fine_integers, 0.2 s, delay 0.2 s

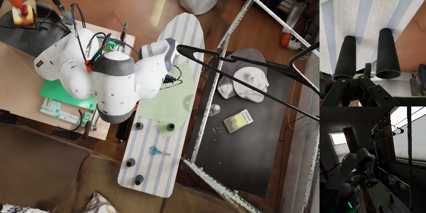R 277 260 248, -18 62 -77, -96 -27 0, 67. Camera 435 -202 1425, -5 15 -99, 95 30 0
27715,26034,24810,-20879,15821,7618,6713

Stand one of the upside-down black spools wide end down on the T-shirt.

26890,29599,20636,-21647,15065,7912,6711
